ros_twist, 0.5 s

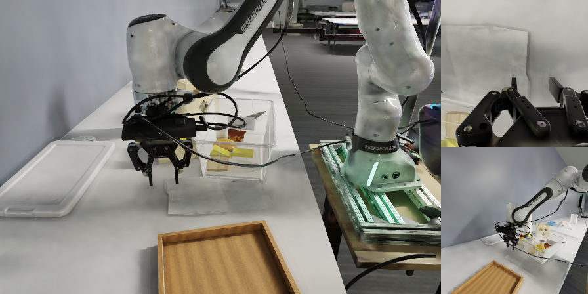R 555 254 34, 0 0 -100, 98 21 0, 54. Camera 386 841 427, 6 -89 -46, -100 -7 0

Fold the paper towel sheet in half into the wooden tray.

twist: {linear: {x: -0.011, y: 0.018, z: -0.017}, angular: {x: -0.02, y: 0.00, z: -0.02}}
gripper: {position: 0.054}
